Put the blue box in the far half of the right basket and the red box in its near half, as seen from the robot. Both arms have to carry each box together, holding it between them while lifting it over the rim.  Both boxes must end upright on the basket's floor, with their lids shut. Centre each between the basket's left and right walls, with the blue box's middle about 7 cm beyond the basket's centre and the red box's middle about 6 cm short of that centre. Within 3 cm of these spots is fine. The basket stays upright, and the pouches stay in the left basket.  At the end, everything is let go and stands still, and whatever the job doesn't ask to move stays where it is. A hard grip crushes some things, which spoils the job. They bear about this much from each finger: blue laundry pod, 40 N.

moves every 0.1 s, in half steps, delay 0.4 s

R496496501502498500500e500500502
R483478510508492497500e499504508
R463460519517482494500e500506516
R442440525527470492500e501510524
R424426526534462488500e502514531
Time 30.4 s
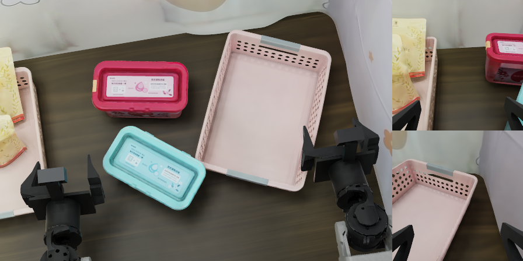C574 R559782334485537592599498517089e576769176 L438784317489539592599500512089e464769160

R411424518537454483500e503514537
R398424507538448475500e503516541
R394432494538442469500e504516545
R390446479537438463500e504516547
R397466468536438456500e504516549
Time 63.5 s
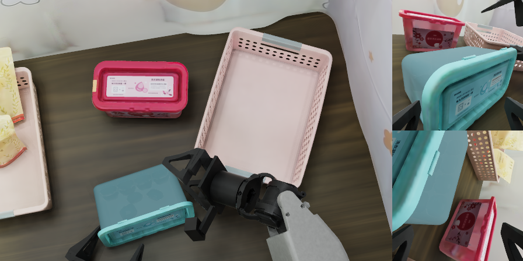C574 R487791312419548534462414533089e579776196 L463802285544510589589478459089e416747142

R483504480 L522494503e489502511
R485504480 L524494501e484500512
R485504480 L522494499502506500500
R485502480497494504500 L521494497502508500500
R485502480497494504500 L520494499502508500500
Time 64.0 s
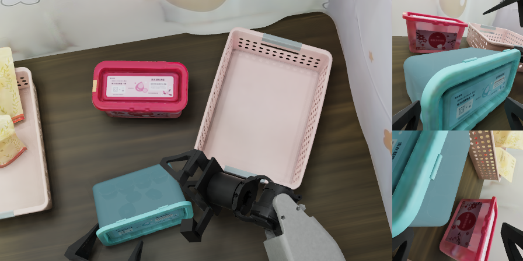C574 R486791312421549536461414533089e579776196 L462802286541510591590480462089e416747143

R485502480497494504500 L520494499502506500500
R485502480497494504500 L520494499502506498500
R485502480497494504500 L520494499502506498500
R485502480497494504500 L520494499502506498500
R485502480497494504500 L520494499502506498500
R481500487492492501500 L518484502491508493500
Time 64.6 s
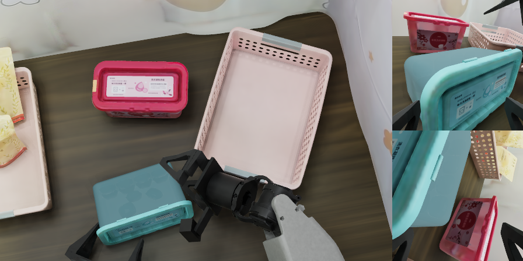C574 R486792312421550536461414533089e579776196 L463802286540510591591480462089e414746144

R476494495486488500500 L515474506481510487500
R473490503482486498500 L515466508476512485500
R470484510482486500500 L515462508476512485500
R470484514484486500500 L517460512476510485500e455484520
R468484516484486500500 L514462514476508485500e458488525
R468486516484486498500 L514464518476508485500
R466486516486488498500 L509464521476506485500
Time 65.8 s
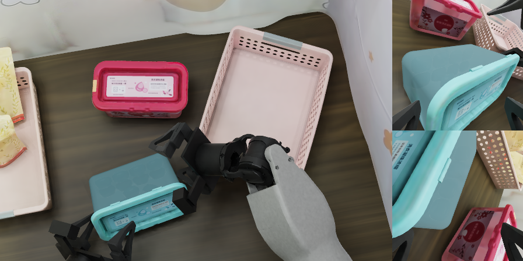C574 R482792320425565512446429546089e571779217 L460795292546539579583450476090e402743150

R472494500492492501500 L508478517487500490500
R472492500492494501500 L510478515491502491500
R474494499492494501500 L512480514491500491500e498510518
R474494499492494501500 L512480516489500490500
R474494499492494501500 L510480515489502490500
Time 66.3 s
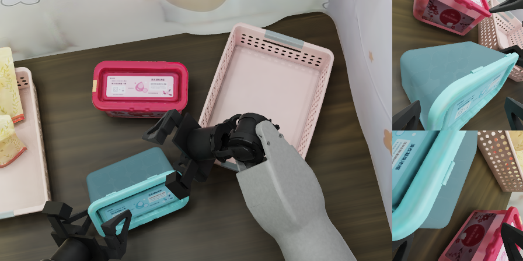C574 R479791323427569505441434547089e568779226 L459794295548548574581443485090e401744154

R476494495496496503500 L513482512495502491500
R479494489497496506500 L513484506501502494500
R484494486497496506500 L516486502503502494500
R484494486497498506500 L516486502503504494500
R482494485497498506500 L516486502503504494500
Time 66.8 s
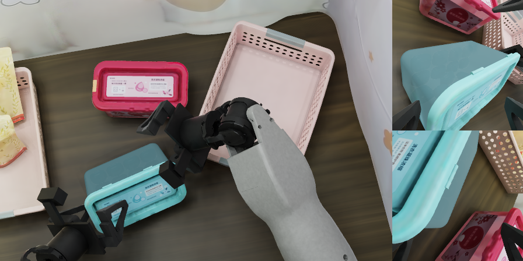C574 R477792326430572500437439549089e565778232 L458792298548554569579439493090e400747157

R484494486497498506500 L516486500503504494500
R484494486497498506500 L518486500503504494500
R484494486497498506500 L516488502503502494500
R477498477503494504500 L511492495503502494500
R472500468509490505500 L506496489503504494500
R469506474515486506500 L500500498503504494500
R468512482515484506500 L498502512
R467512492514486504500 L497500524
R468510498512488502500 L496496530
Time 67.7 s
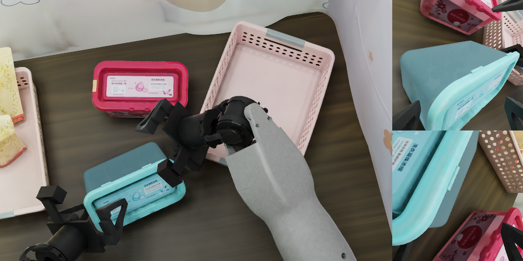C574 R477792327431572501436439547089e565778233 L457792298548554569579439493090e400747158

R475504493506490503500e516498518 L502494518
R477504491503490504500e521496521 L504496515
R477504493503490504500 L506496513
R477504493503492504500 L506496515
R479502491501494504500 L507496511
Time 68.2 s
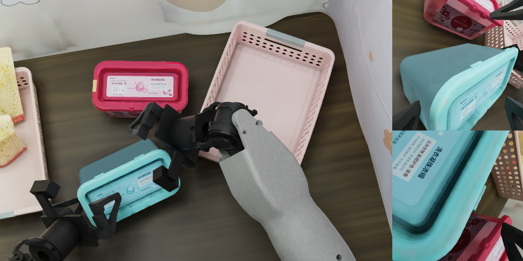C574 R473793329432573507432433531089e567778235 L454792302548553570579439492090e399748160

R479502489501494504500e518496517 L509498511
R479504491501492504500e523496521 L507498511
R479504491503492504500 L506498513
R481502489501494504500 L509498507
R482502485499494504500 L512498504
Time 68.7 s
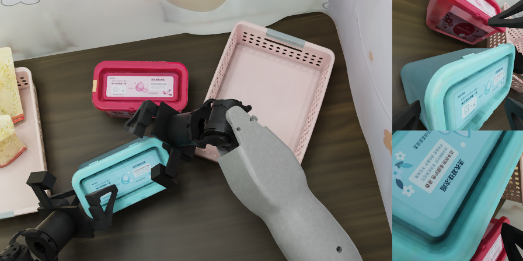C574 R471794331432573508431432526089e570777239 L453792305548553570579439492090e399749163

R484500484497494506500e507498505 L512498500
R484500482497496506500e508498503 L512498498
R486498482495496505500 L514498498
R486498482495496505500 L514498498
R486498482496496503500 L515498496
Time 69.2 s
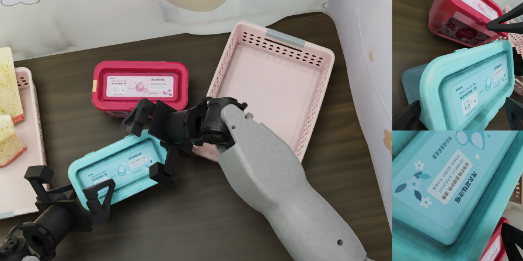C574 R470795332432573509430432522089e573777242 L452792308548553570579439492090e398750165

R485498480497496504500 L515498496
R487498480497496506500 L515498496
R486500482497496506500 L515498496
R483504488495500505500 L512500504
R480508495495502505500 L507502509
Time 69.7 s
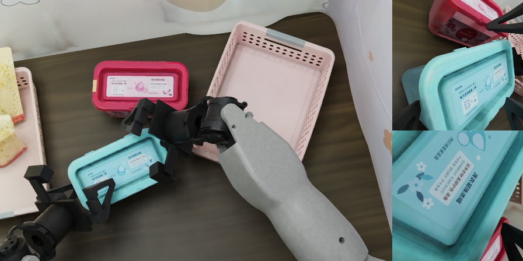C574 R470795332432572509431432522089e573776243 L452792308548553570579439492090e398750165

R485508504496506503500 L502502512500502498500
R489506509496508501500 L500504512
R497500510496506503500 L499500506
R501496508497504504500 L496496501501502494500
R505494509 L494494499501502492500
R505494509497502504500e509498509 L494498499
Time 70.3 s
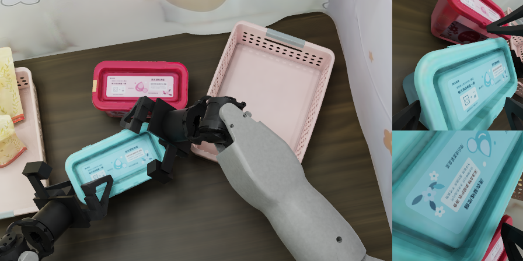C574 R470797334432572511432432527089e573776243 L450793310548553570579439492090e398751167

R511488510 L488496496503500496500
R517484510 L485490492507500495500
R515486510 L489494490
R511494510 L493502495
R511500508 L494506499
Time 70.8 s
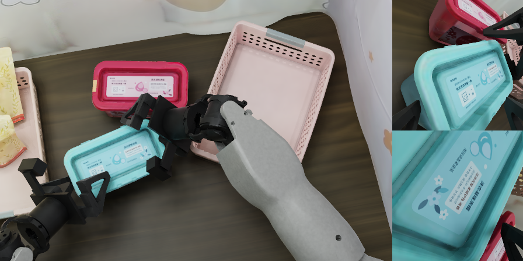C574 R470797335430571510434431529089e572776243 L450792311551550570576436490090e398751167

R509502507 L494506499
R509502507 L494506499
R509502507 L492506499
R509502507 L494506499
R505500505 L496506499
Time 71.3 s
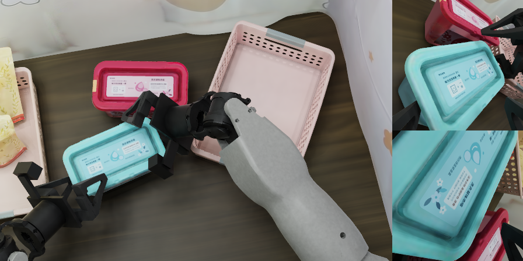C574 R470794335429570509435430529089e573776244 L449789310553545572574434487090e397749165

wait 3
R516486500500508500500 L493492491500496502500
R530472500502516500500 L486482484500490502500
R543456498502522500500 L483472474500484500500
R546462488500522500500 L486470472500482500500
R528476488500514500500 L495484477500488498500
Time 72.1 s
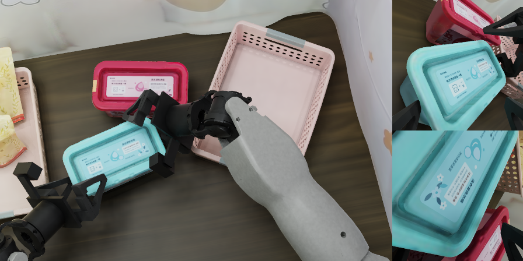C574 R471794336430570510435430530089e574776244 L448790309552546572575435488090e398749165

R519476490500516500500 L497484496500482498500
R519472494500520500500 L490478511498472502500
R511468493502520502500 L495472522500468500500
R501480494502514502500 L503472527504474499500
R497486496500510502500 L500478528504480499500
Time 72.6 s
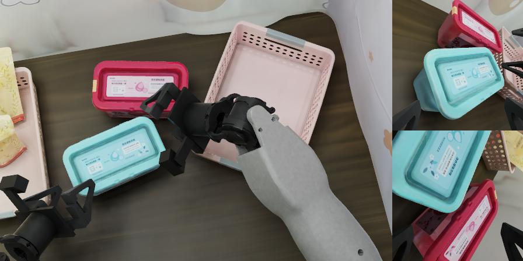C574 R480784337432570523440430539089e576777238 L444785305541548578577437498090e401747157

R497492496500506500500 L501484520502488500500
R497494496500506500500 L498484518502490500500
R498492498500506500500 L498486516502488500500
R497492496498506502500 L498488516502488500500
R497492496500506502500 L502488516502488500500
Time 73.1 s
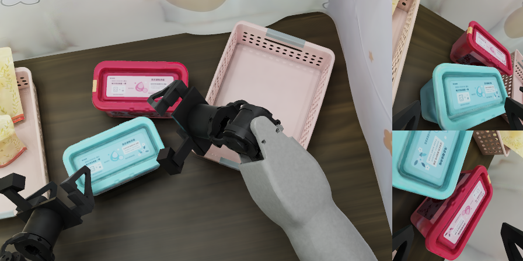C574 R483778337436569533446429545089e575778234 L442781310522549584576437516090e412754156

R497494496500506500500 L500488516502488500500
R499498496 L500488512502494500500
R499500496 L503490506
R497500496 L502496502
R497502496 L502496502
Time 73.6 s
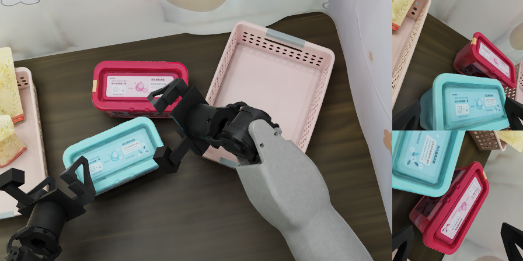C574 R483776337438569536448429548089e574778233 L441780312514549586575438523090e416758158

hold
L502496502
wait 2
R506500501500502502500e497502492
R524502499502504502500e496504471
R549504498506506501500e493504449
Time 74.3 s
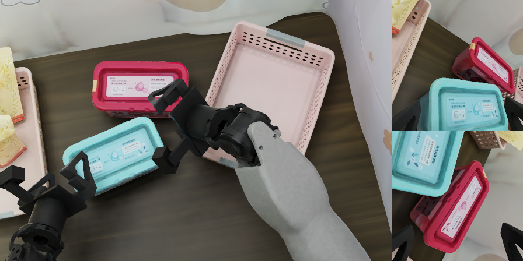C574 R483776337438570537449429548089e573778232 L441778314512548587574438524090e418759159

R567508495508506501500e493504432
R572514487506506501500e492502426
R565516484504506499500e491500434
R542512485e494500455
R513504492e497500479
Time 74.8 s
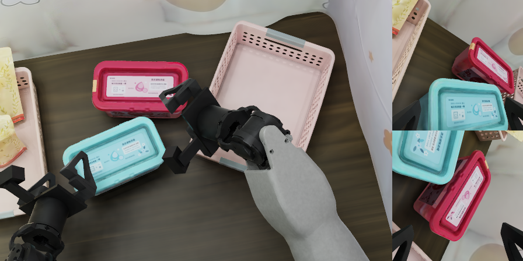C574 R491776338439568541451427548089e572779226 L441778314512548587575438524090e418759159

hold
R498494502
R500496502
R498496502
hold
